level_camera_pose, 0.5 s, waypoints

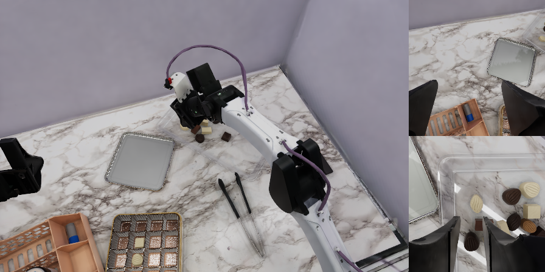R -59 686 491, -59 71 39, 55 0 84, 29. L -350 430 208, -13 42 90, 99 -1 15, 87. Camera 765, 0 85 53, 100 0 0
R485672373441571539555500584029 L413607302487542590599499515087

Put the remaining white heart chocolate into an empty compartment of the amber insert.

R486678374441571537556503583029
